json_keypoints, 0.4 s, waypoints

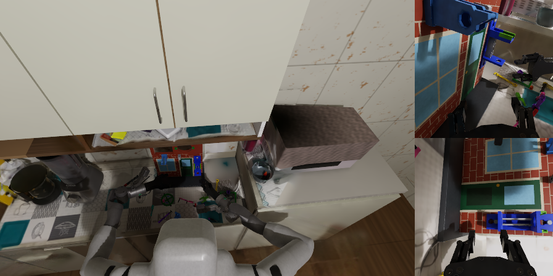R 500 -32 116, 76 62 -19, 22 3 97, 41. L 512 160 137, 46 -87 -17, -83 -49 27, 72. Camera -78 -32 1231, 63 -2 -77, -1 -100 2
{"right": {"points": [409.0, -106.6, 139.3, 493.8, -33.3, 86.5, 507.1, -31.3, 145.7]}, "left": {"points": [457.5, 264.6, 158.3, 473.8, 137.3, 149.6, 550.7, 182.4, 125.1]}}

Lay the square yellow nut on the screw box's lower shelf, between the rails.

{"right": {"points": [374.2, -84.1, 174.8, 423.7, -9.3, 89.4, 459.0, -1.3, 138.8]}, "left": {"points": [457.5, 264.6, 158.3, 473.8, 137.4, 149.7, 550.7, 182.4, 125.3]}}
